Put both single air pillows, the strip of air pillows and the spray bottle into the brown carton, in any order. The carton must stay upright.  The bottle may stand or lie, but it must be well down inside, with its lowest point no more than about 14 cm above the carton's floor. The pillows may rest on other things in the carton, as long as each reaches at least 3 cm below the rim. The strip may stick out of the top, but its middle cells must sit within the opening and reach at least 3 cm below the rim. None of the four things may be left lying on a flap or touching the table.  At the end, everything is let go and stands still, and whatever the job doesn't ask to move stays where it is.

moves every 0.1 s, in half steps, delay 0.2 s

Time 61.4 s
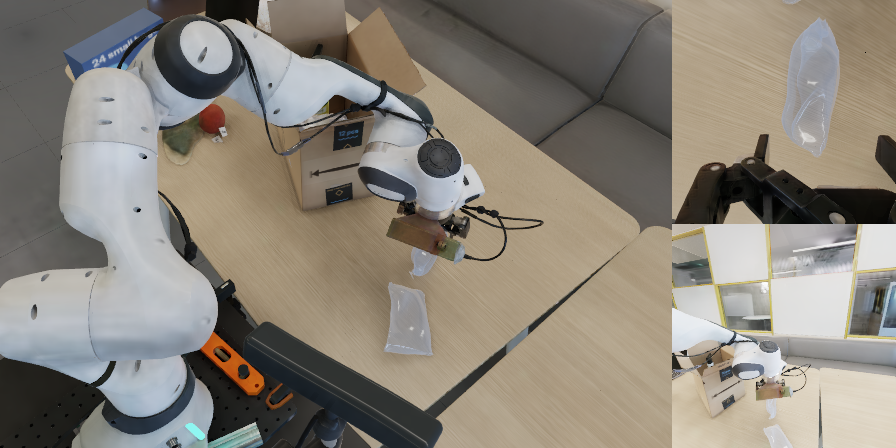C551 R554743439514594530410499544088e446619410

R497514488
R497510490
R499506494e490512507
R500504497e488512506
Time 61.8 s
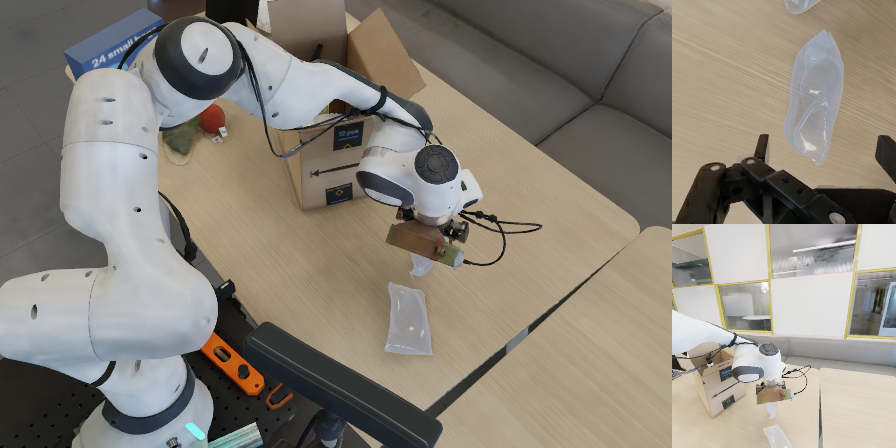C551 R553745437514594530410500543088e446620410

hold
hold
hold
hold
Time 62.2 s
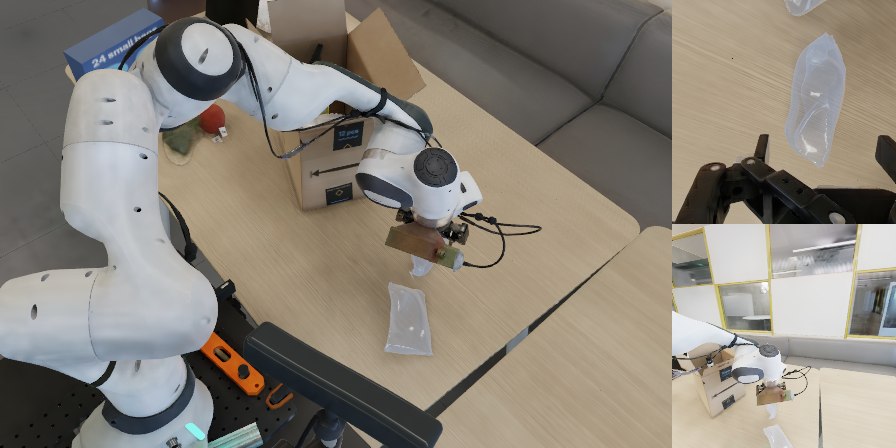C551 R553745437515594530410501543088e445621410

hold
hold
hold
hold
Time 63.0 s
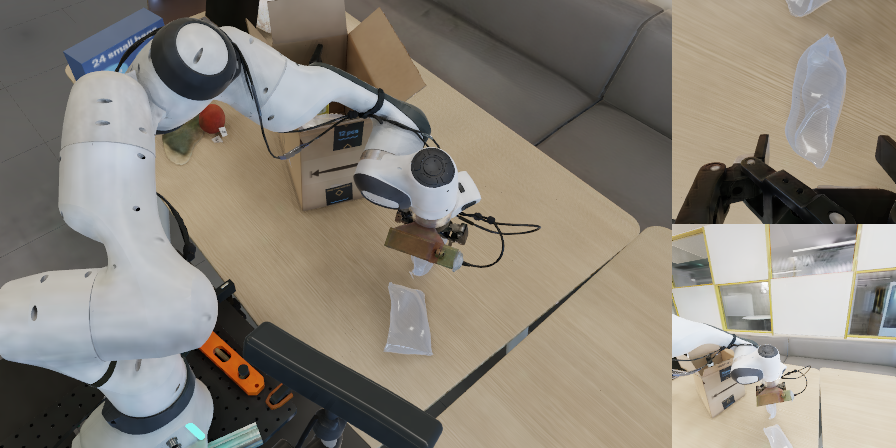C551 R553745436516594530409502542088e444622411

R502528511
R503556522
R504570528
R512588534499498502500
R522592534
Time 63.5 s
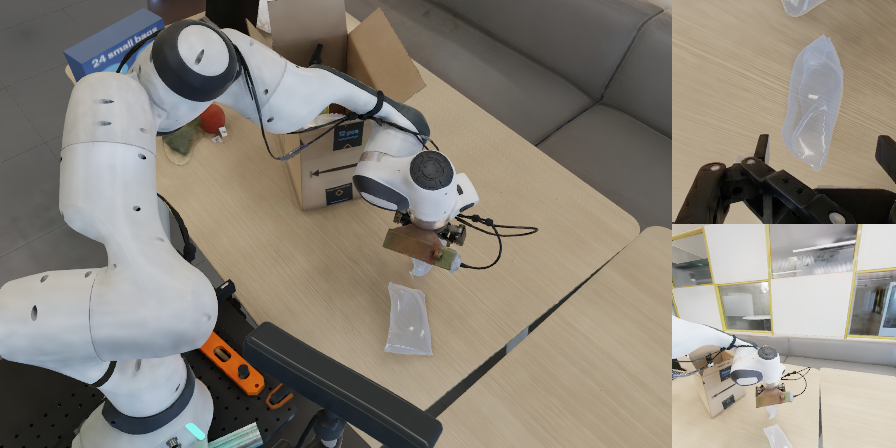C551 R552749438515594531409500542088e445625411

R527588533
R528564526
R527552523e522556504
R526542525e518548503
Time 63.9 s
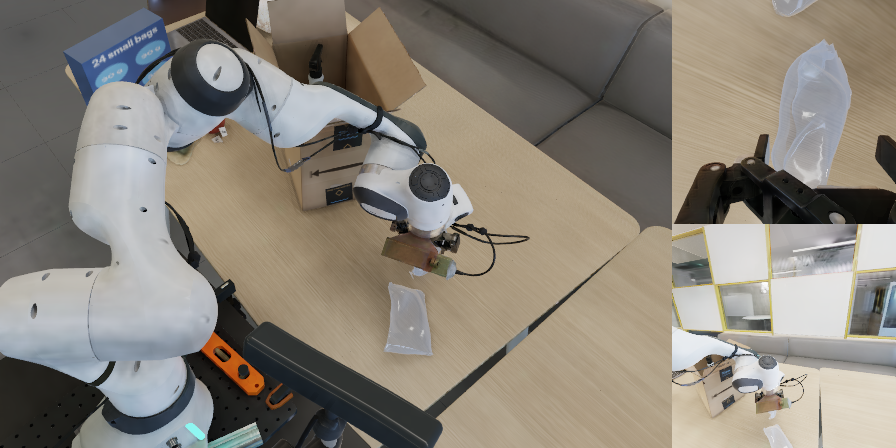C551 R552760441513594530409499541088e447632413

R522538527
R519536525
R517534523
R517530521501506498500
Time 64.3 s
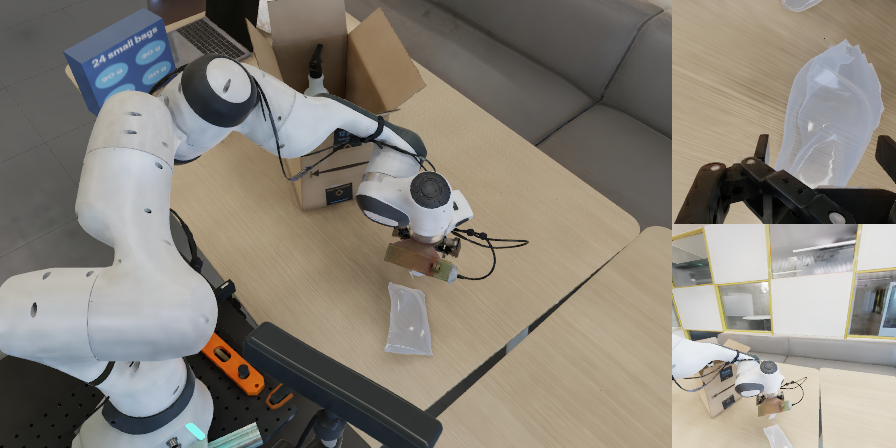C551 R553766442513594530408500539088e448639414

R518522519501506498500
R518520519501506498500
R518520519501506498500
R517516518501508498500
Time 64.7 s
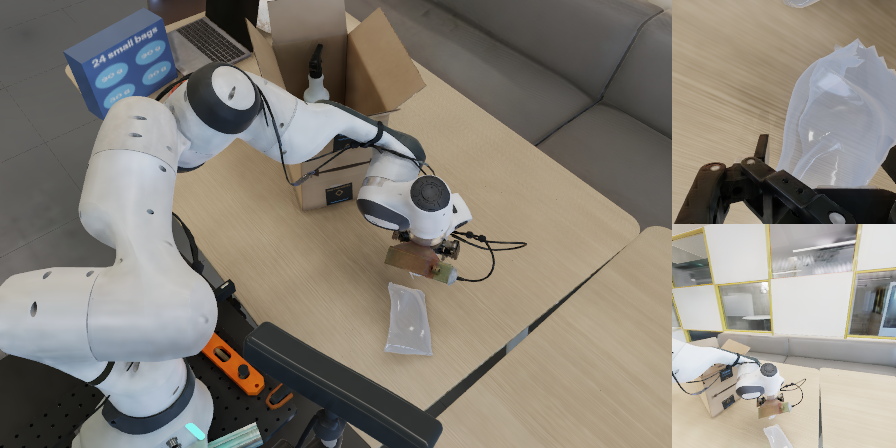C551 R554770444513594530408500539088e449643414

R516514515501508498500
R515508514502508497500
R515506514502508497500
R515504514502508497500
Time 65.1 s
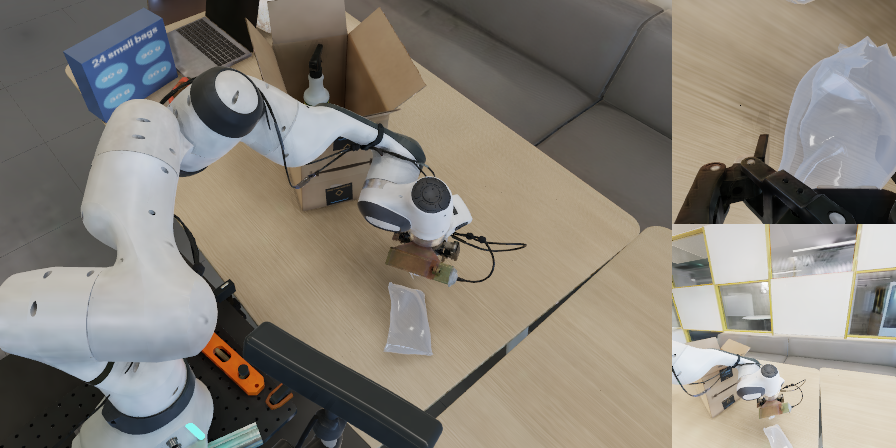C551 R554772444513595530408500539088e450645414

R515504514501506498500
R512502511501506498460
R510502507500504500460
R504502501500502500460
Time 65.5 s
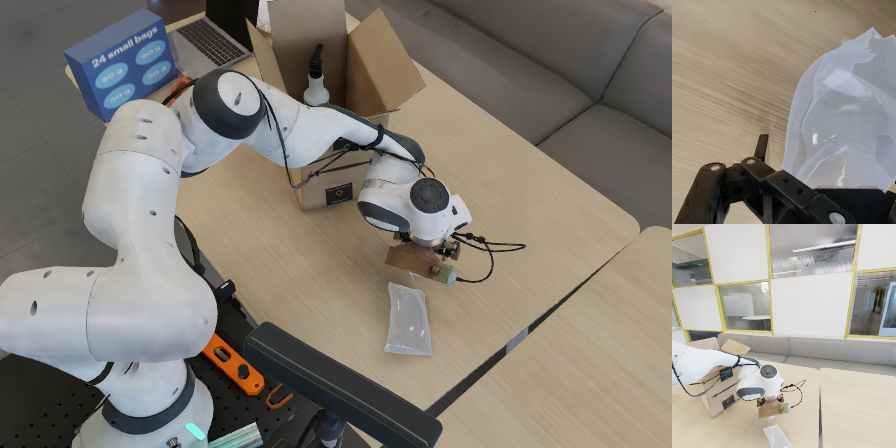C551 R555772446515594531409501541086e451645413

R501502498500500500460
R500500497497498500460
R497500498497498500460
R497500498497498500460
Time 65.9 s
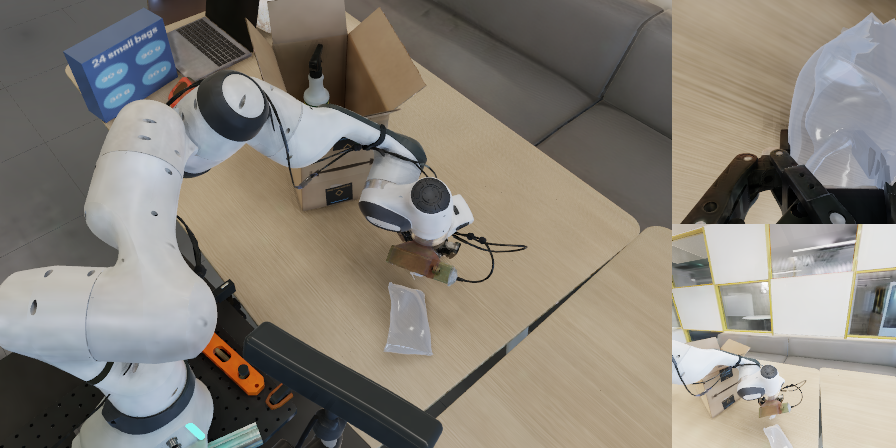C551 R556772446515594531409501542054e452645413

R498500499500500500460
R498500499500500500460
hold
hold
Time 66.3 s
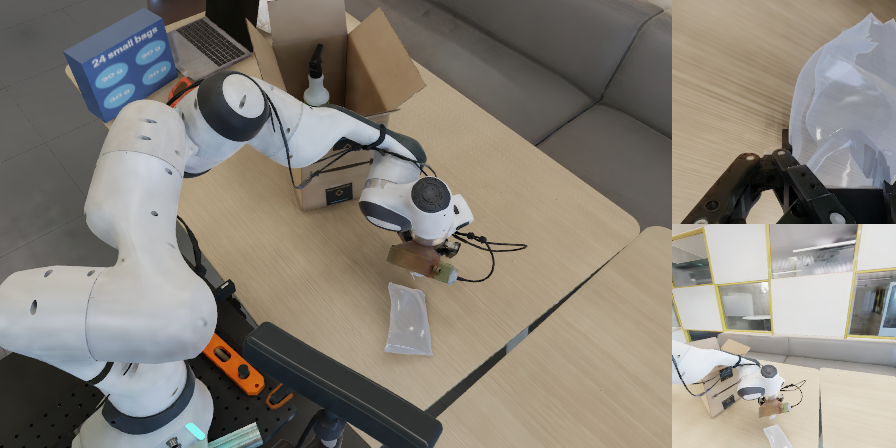C551 R556773446515594531409501542053e451644413

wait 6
R491452488
R486406479
R478360486499506504490
R467330500500512510490
R460364507503510512490e450398492
R454368515505512516490e450404490
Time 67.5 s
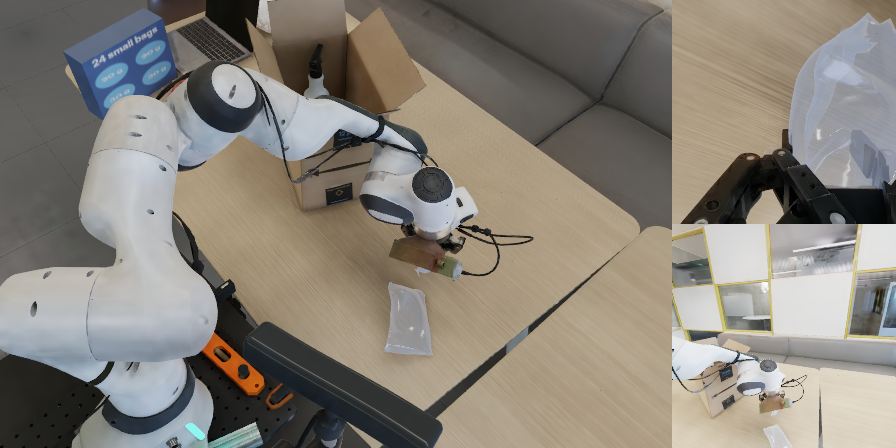C551 R558760444518595527410504544053e448638413

R455370513501516518490
R458358516498518519490
R459346524500520520490
R458340526503520520490
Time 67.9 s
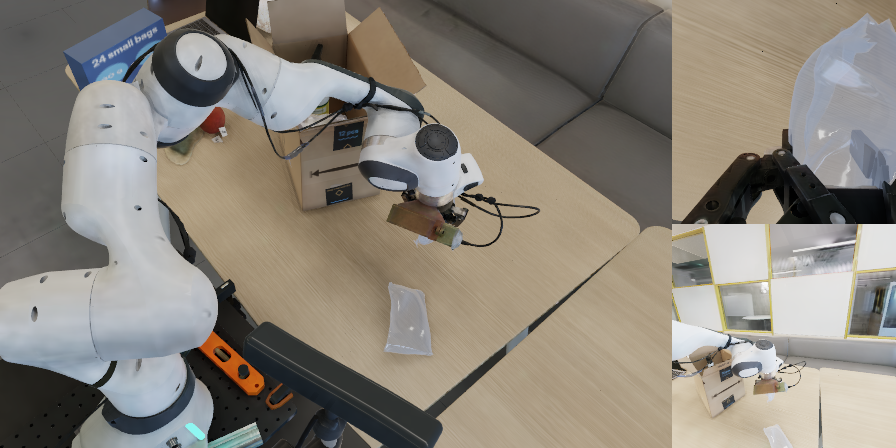C551 R556740448515595526413500550053e441626412

R456340525503520520490
R457342520501522521490
R457344520501522521490
R456348525500522523490
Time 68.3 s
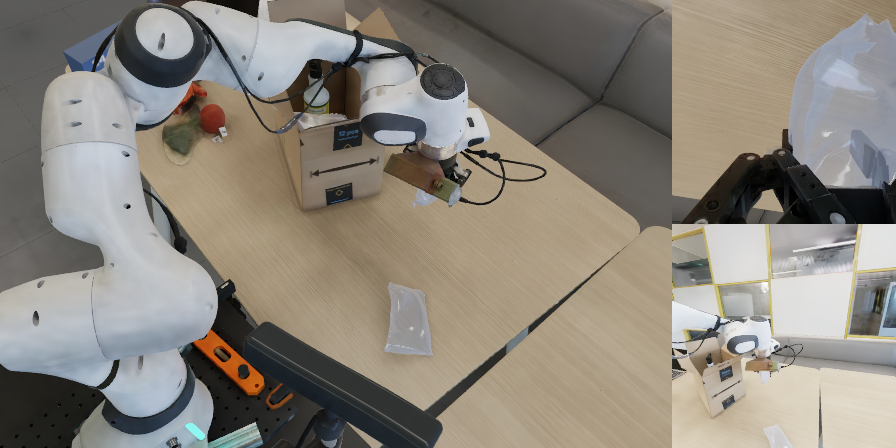C551 R553715454513596524419496558053e436615409

R456350532500522523490
R451356545499524524490
R443362555497528523490
R444398550497522520490e491478486
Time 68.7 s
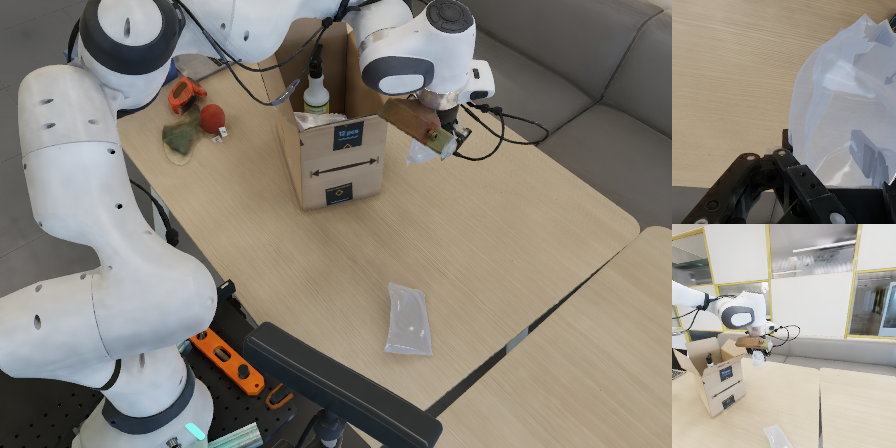C551 R549692460508597523427490568053e432607405

R449434541498514516490
R458464529497508510490
R468482516496504509490
R474486508496504509490
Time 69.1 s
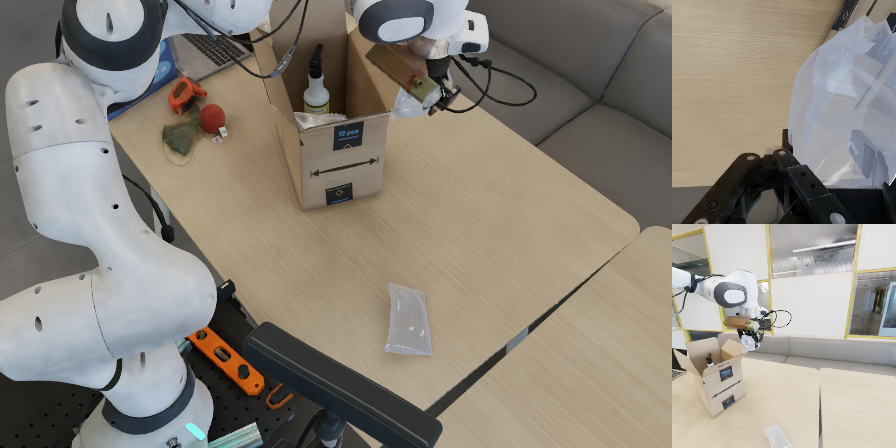C551 R542679469504597523434486574053e431603403

R478486503497502508490
R480486503497502508490
R480486500497502508490
R479484501495502506490
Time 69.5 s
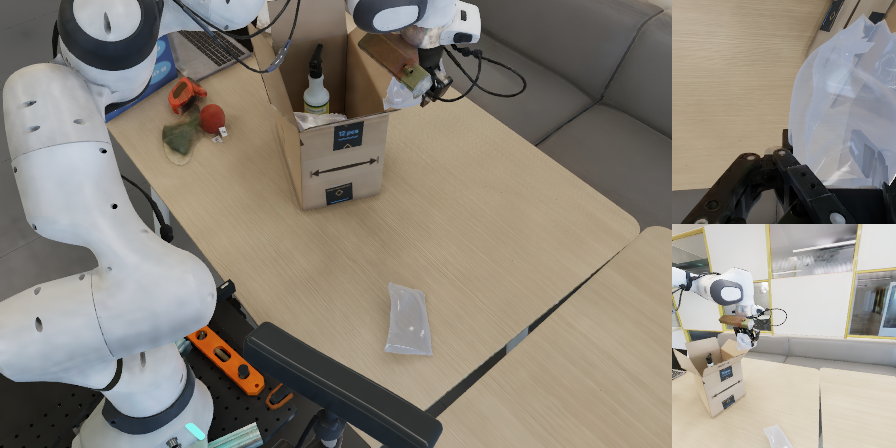C551 R539678472503597522435485575053e430603403

R479484501496502505490
R481486498496502505490
R485490494496500505490
R490494490496500505490
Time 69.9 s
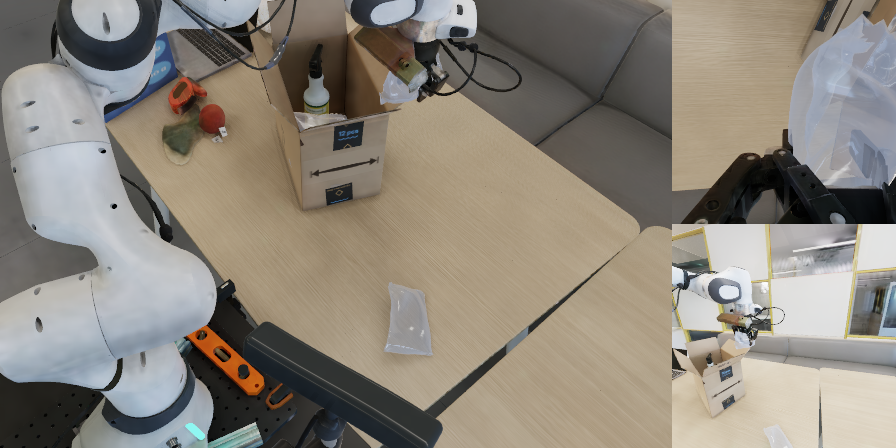C551 R537676474503597522436485575053e429603403

R492496487498500506490
R494496485498500506490
R494496485498500506490
R494496488496500505490
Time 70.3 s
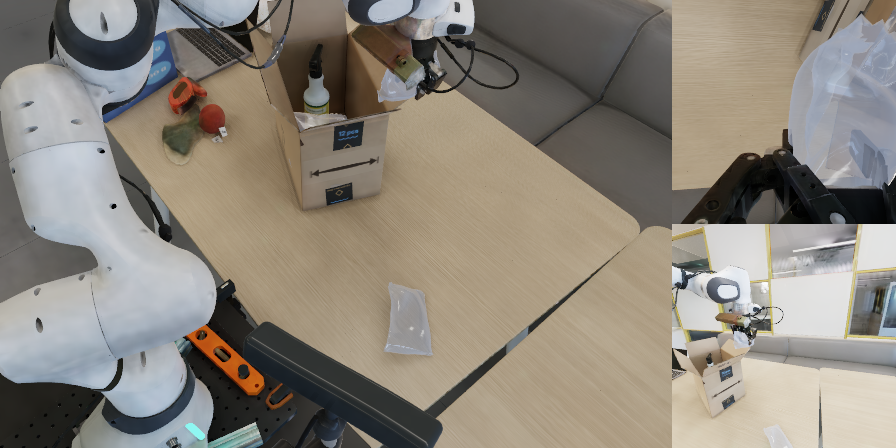C551 R537676474503598522436485575053e429603403

R497498490
R498500496
hold
hold
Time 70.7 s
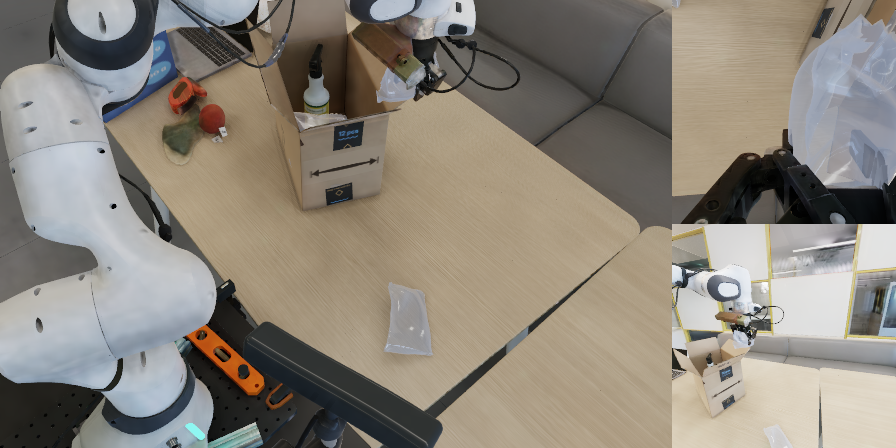C551 R536675473501598521436485575053e429603402

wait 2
R482506524499508504490
R462512544498514509490
R444520563497520510490
R454520553497516508490
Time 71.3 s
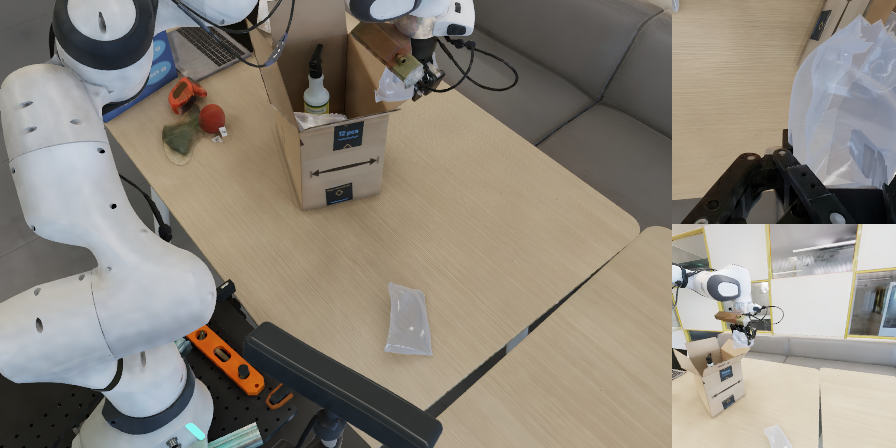C551 R534675474499598520439483577053e429603403

R452526557497516508490
R449530557497518508490
R442534564497520510490
R454528553500514507490
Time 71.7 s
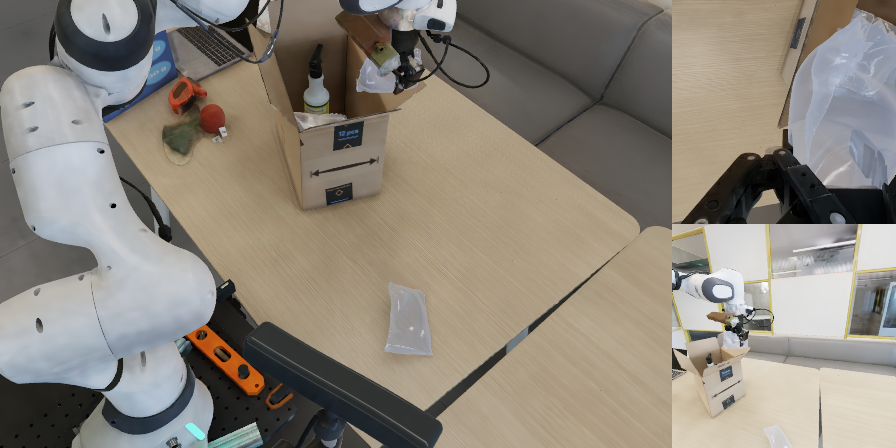C551 R526678482496598518447483583053e428605404

R455532559502512507490
R454536563502512507490
R448542571501514508490
R460534560502510507490
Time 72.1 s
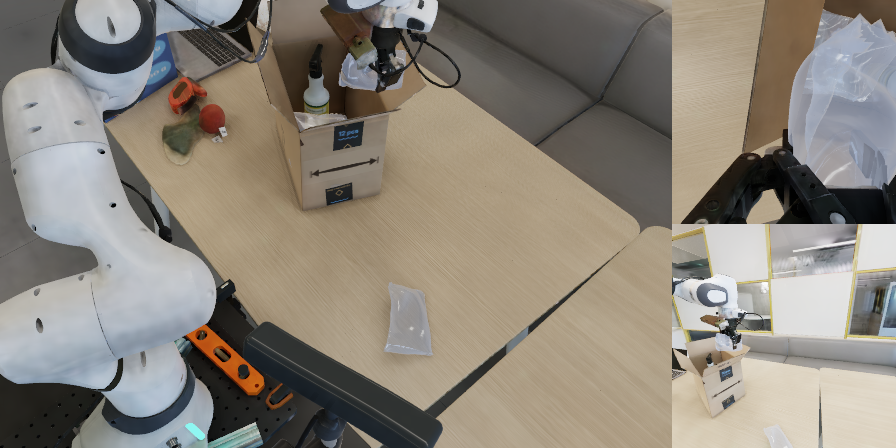C551 R518683489493598517454482587053e427609406

R462534564504510505490
R461536568504510505490
R455538576502510507490
R467530563504508505490
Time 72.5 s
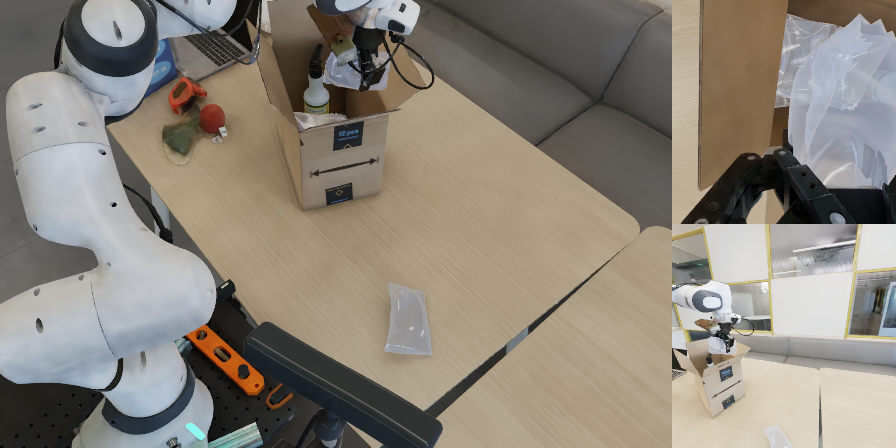C551 R511688497491598516459482590053e426613408

R465534566504508505490
R462536569504508505490
R455538579504508505490
R468530566505506504490
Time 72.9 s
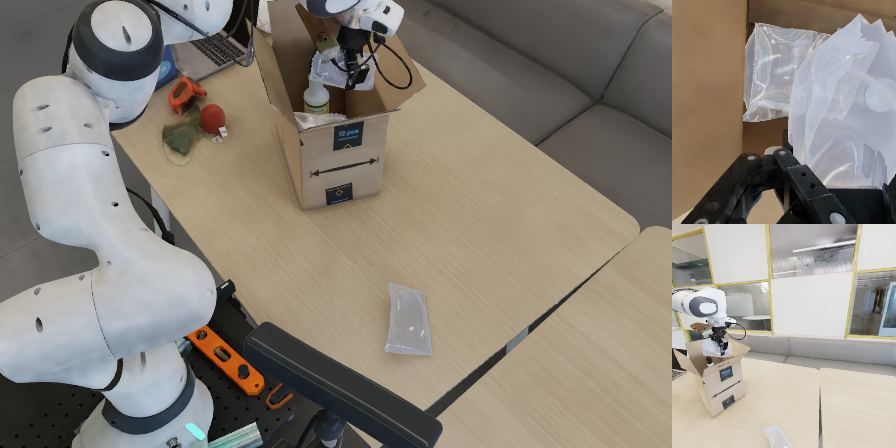C551 R504694505490598515464482592053e426617409

R475544559506504502490
R483560555506504502490
R486574555506504502490
R494558548507504500490
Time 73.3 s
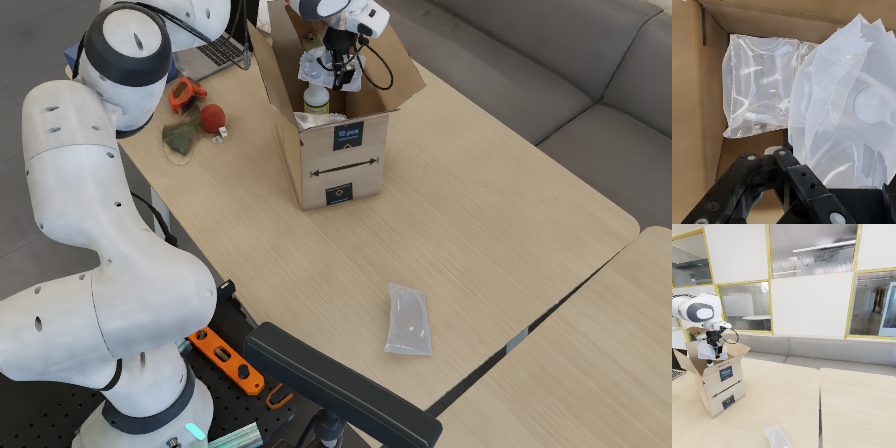C551 R498701511488598514466483593053e428622411

R500564543508502499490
R503568540508502499490
R504578538510502500490
R506560535508502499490
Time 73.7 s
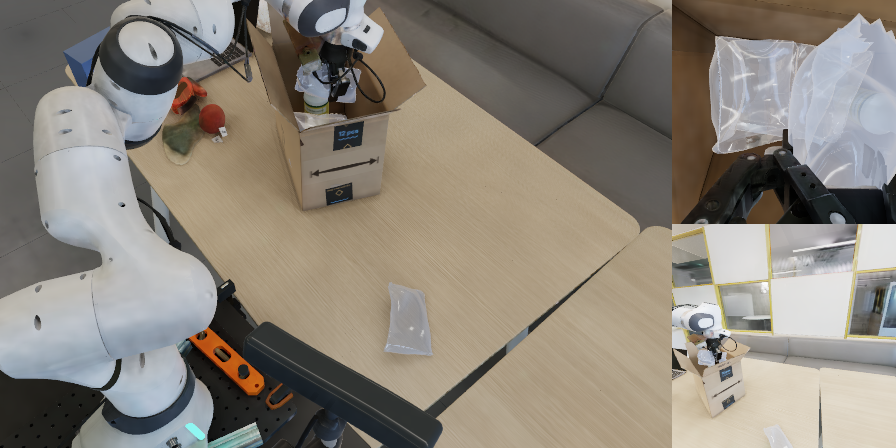C551 R497712514488598513467484593053e429628413

R506566535508502499490
R505568536510502497490
R503574540511502498490
R504560538511502498490
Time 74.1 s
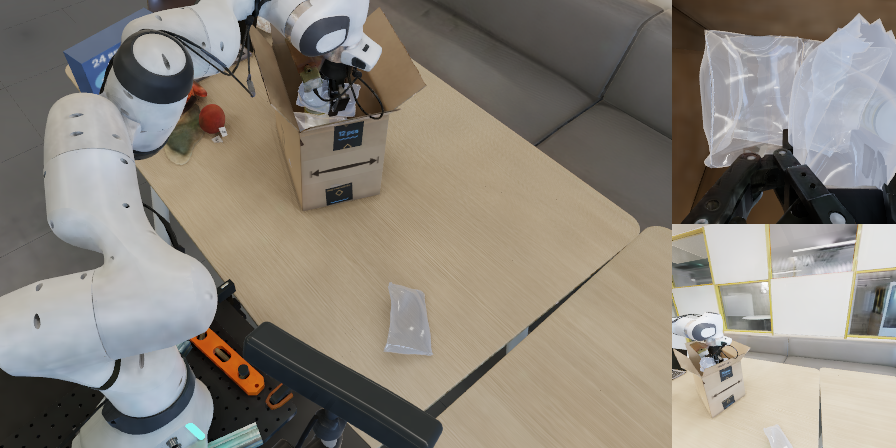C551 R497724515488598513467484593053e431635414

R503554535508500499490
R505544536508500499490
R505536536510502500490
R505530536511502498490
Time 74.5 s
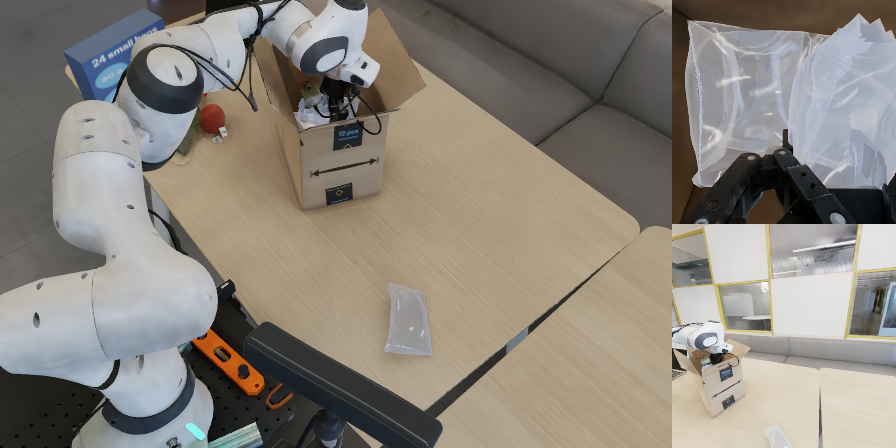C551 R497735516488598512467484593053e433641415

R503524535511502498490
R502516534511502498490
R500512533510502500490
R501506531510502500490
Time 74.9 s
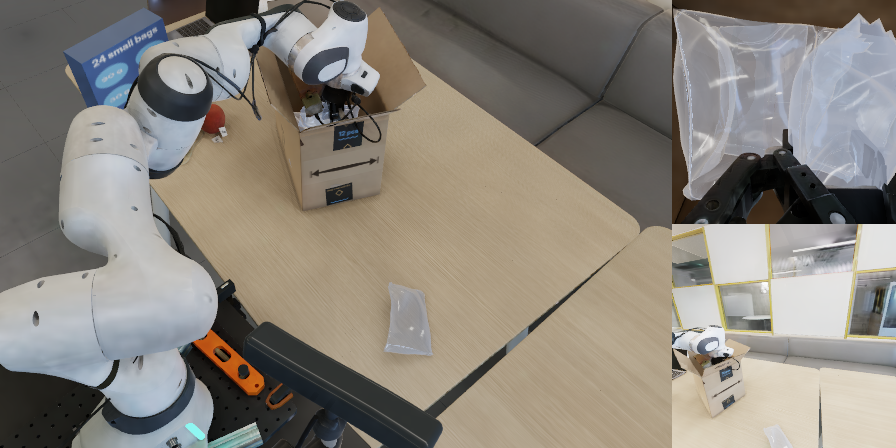C551 R497740517488598513467484593053e435644415

R503506532510502500490
R503506532511502498490
R504502531511502498490
R503500530511502498490
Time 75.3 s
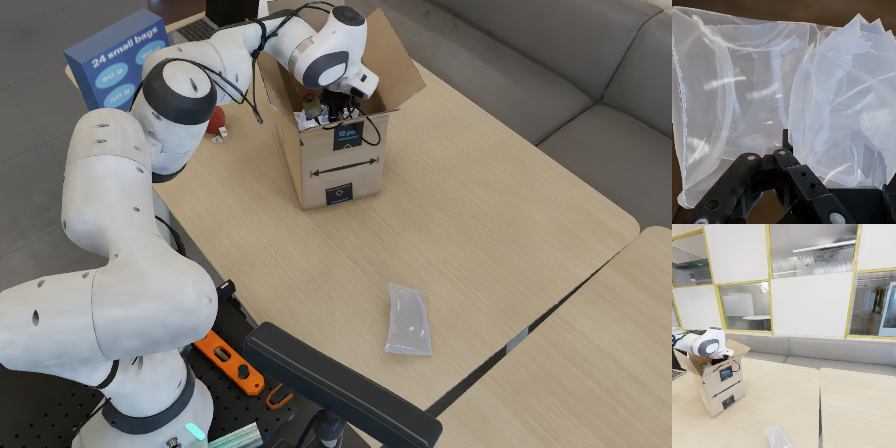C551 R497743517488598512467484593053e436646415

R501498528510502500490
R501496528510502500535e513494500
R503494530510502500535e513494500
R502490527510502500535
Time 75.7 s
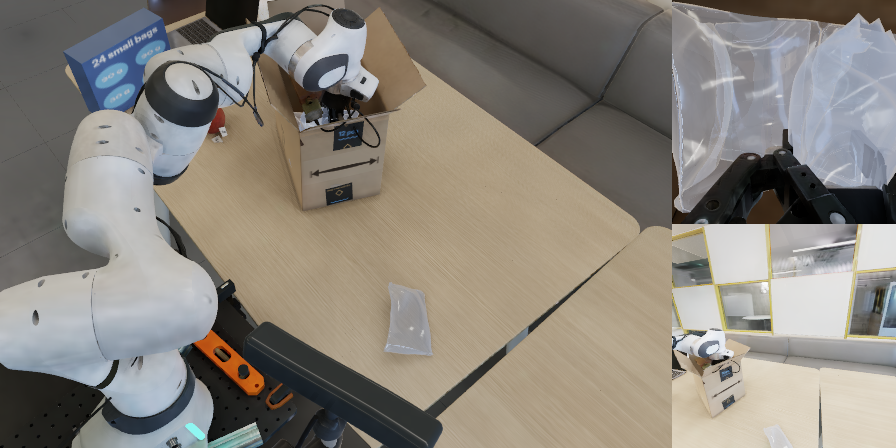C551 R497744518488598513467484593053e437647415

R503482525510502500529
R502480524508502499520
R502480524508502499511
R498482519507502500500
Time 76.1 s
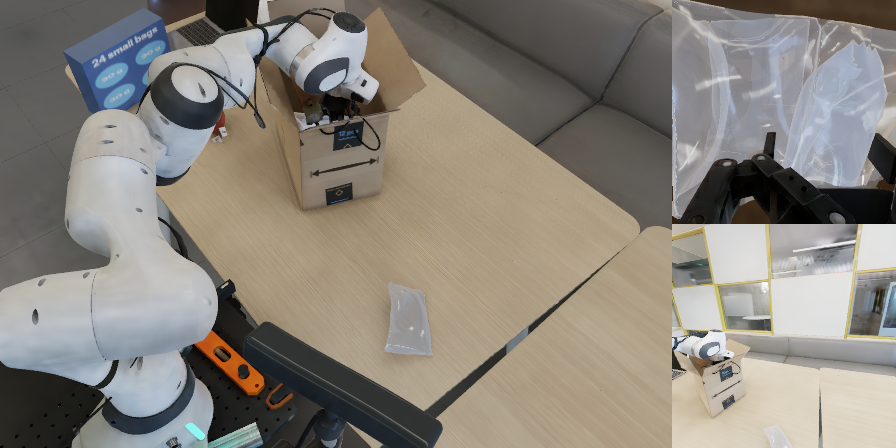C551 R498745519488598514467483593086e438647415

R499486512
R499492504
hold
hold
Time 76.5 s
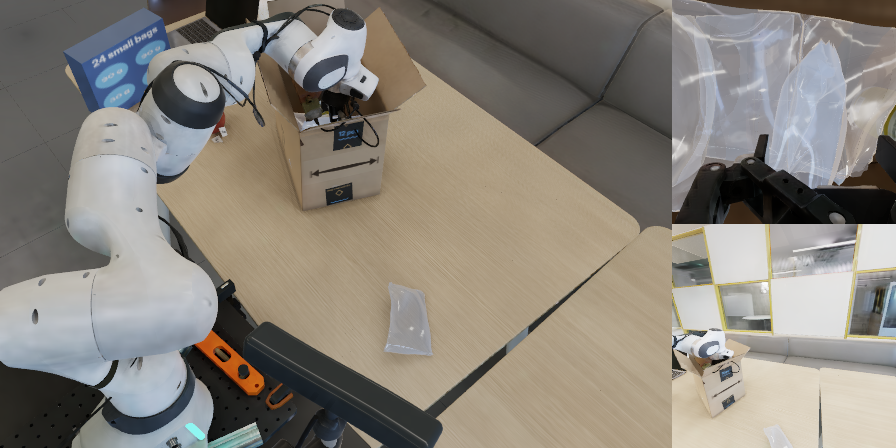C551 R497743521488598517468480592088e438647415

R501504496
R501504496
R501502496
hold
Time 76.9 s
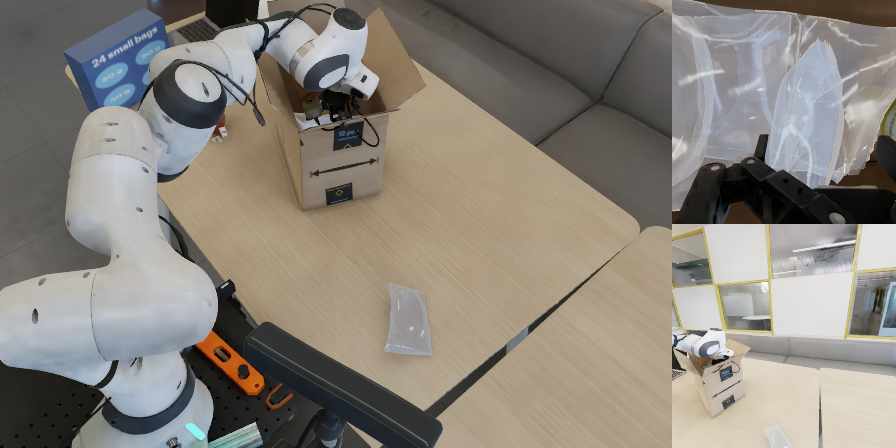C551 R497743521488598518468479593088e438646415

hold
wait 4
R504452491
R511404483
R515360474
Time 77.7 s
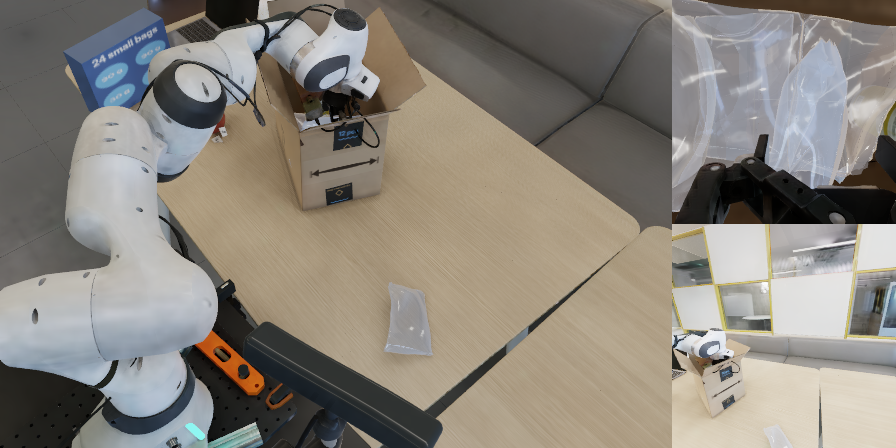C551 R498743521488598517469480593088e438644415

R511334466
R508332446498490503500
R506340432498484503500
R508354413496474502500
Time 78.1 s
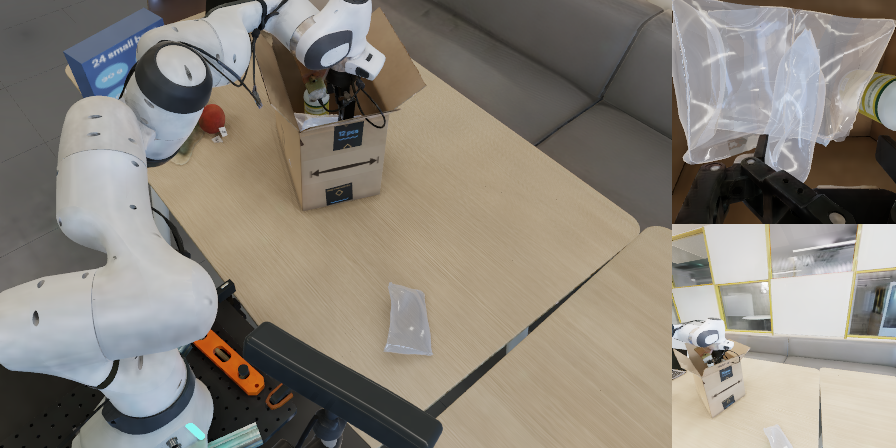C551 R502722519491598518468480593088e434634414

R509366402496466502500
R512374391494460501500
R514380385496458499500
R516388376496454499500
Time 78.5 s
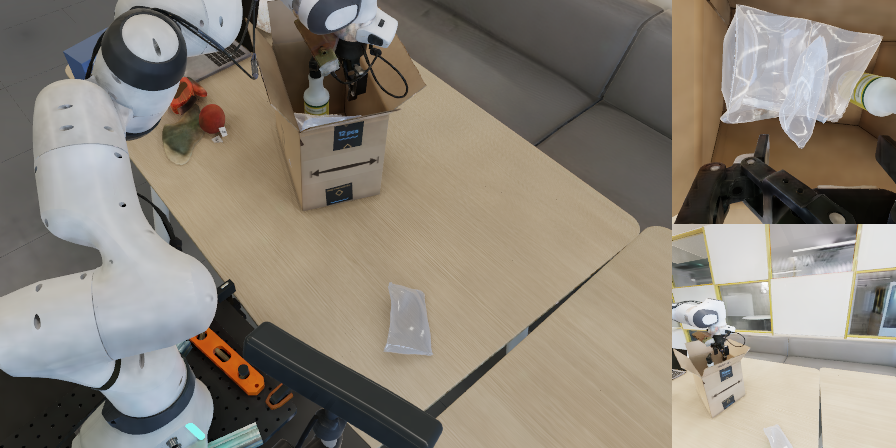C551 R506702509491598515457482589088e430621411

R518396371496450499500
R515422378496454499500
R512444388497460500500e469446464
R510460397498466499500
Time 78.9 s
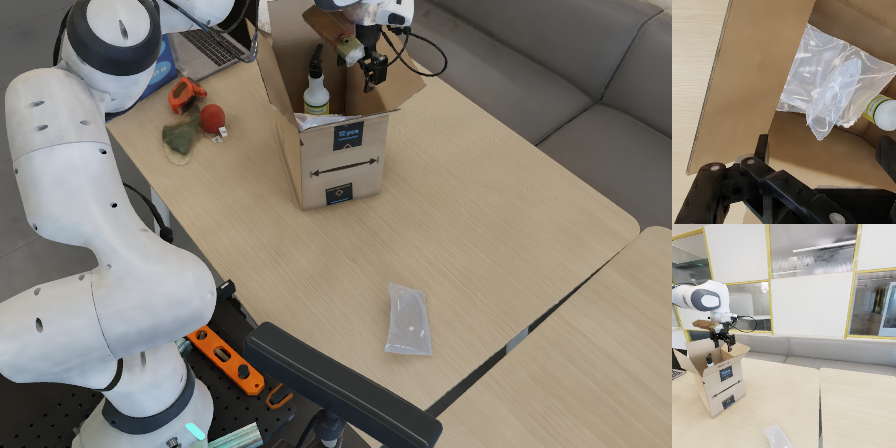C551 R512684490492599510436487576088e426608405

R505476424498474499500
R510488424498476499500
R514496422498474499500
R522500411500472497500
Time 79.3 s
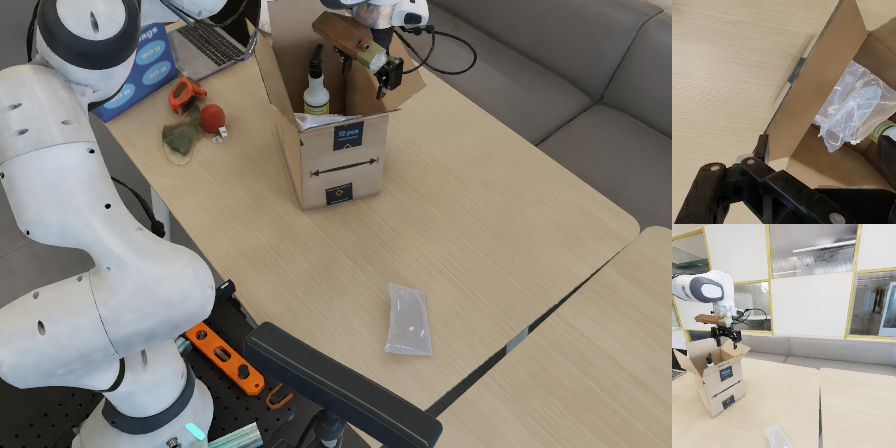C551 R514680477491599508426489566088e423601401

R519498429500478497500
R520504430501478496500
R522512431502476494500
R525520424502474494500
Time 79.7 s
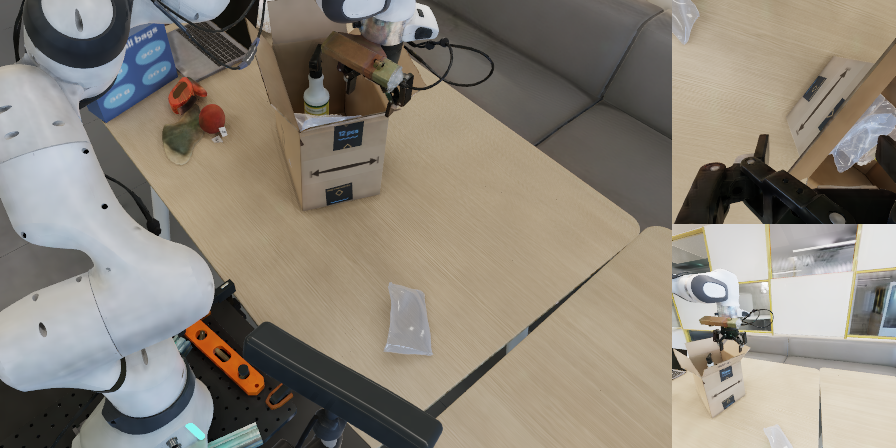C551 R517681466491599505419490558088e422599399

R523516437502478494500
R524520435502478494500
R525522434502474494500
R528526426500472493500
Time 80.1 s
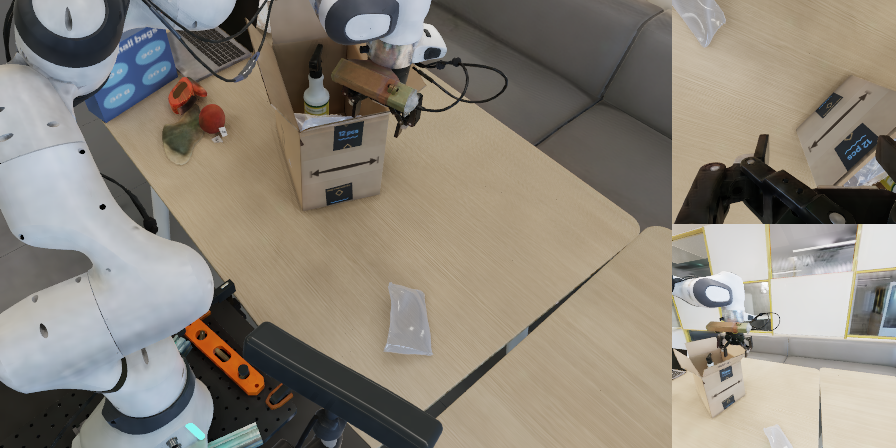C551 R521686454492600504413492548088e421597397

R525518441500476493500
R525524441500476493500
R526528442502474494500
R528536436500472493500
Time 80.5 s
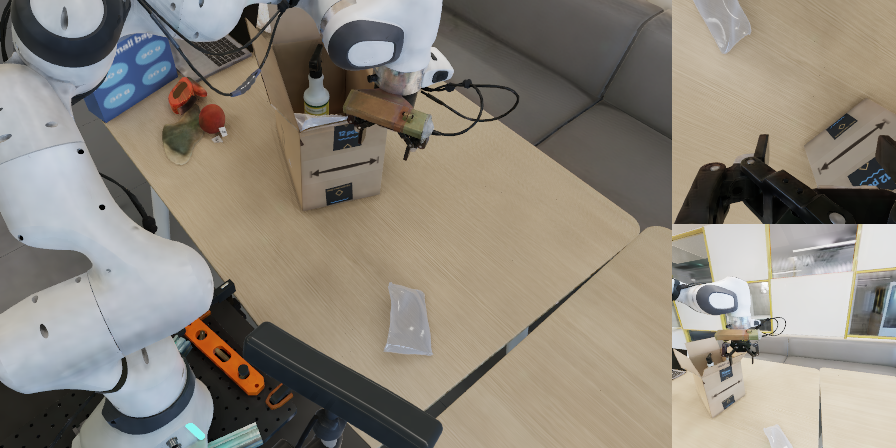C551 R524692444494600502408493539088e421596397

R523530450502478494500
R524540455502478494500
R526550459502474494500
R530560457502470494500
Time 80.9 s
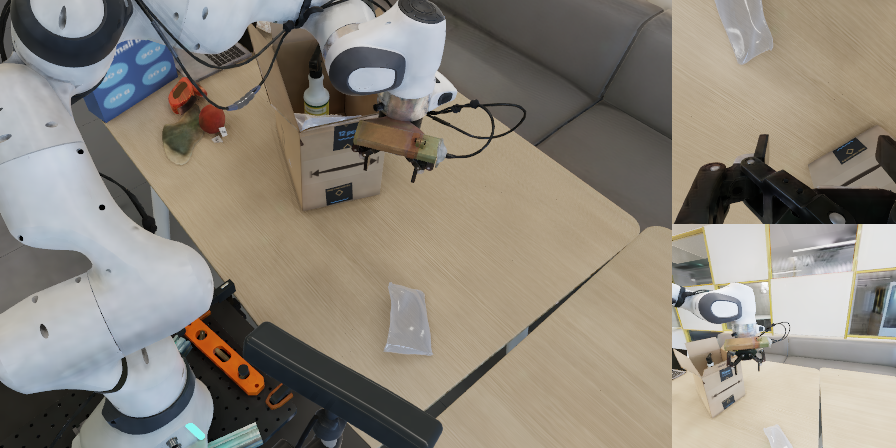C551 R526698434496600500404496528088e421596396

R528550466504476495500
R532550464506480495500
R536550462506482495500
R539558455506482495500
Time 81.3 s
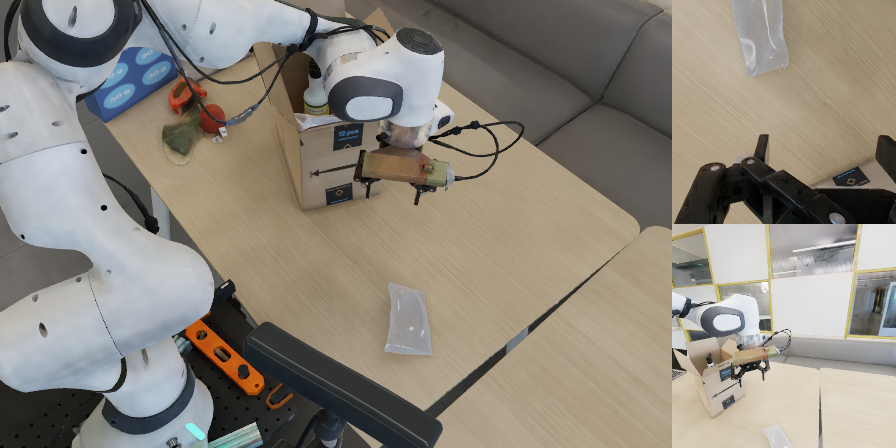C551 R528707426497600497401498515088e422596397

R535548464506486495500
R537548461505492496500
R540550457505496496500
R543556450505498496500
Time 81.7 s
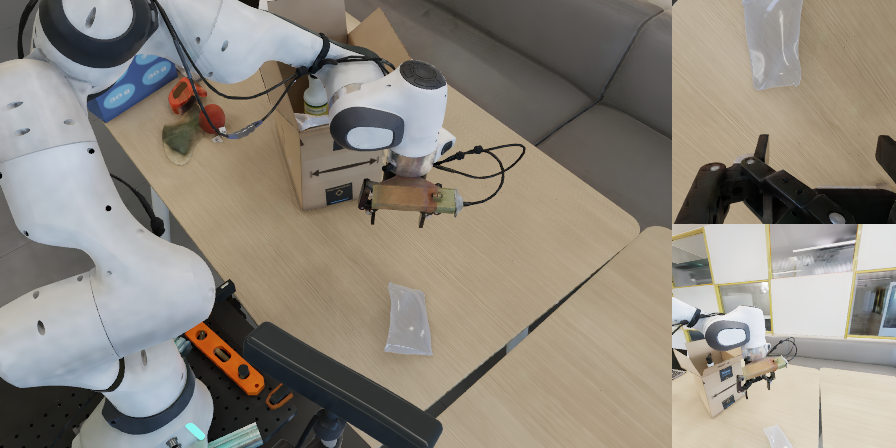C551 R530716417498600498400499506088e427598399

R541546459504498495500
R544550455504500495500
R546554452502500494500
R547560448502500494500
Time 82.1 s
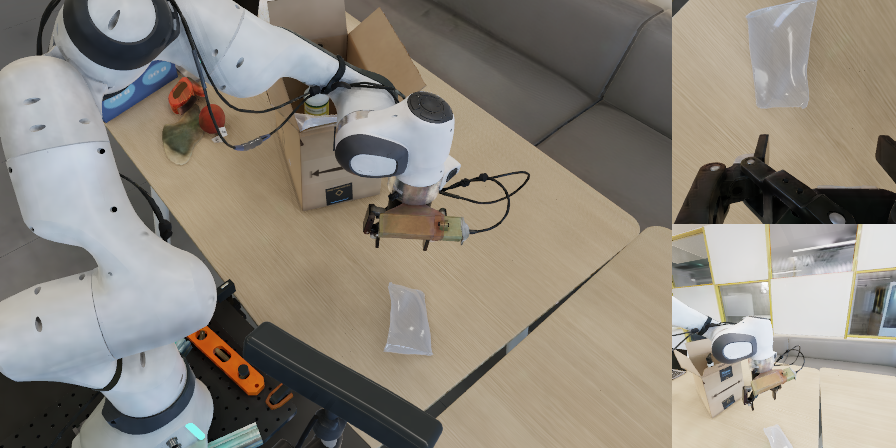C551 R533724410498600499400498505088e432599400

R545554454502500494500
R541554466500500493500
R537552481500500493500
R534550491500500493500
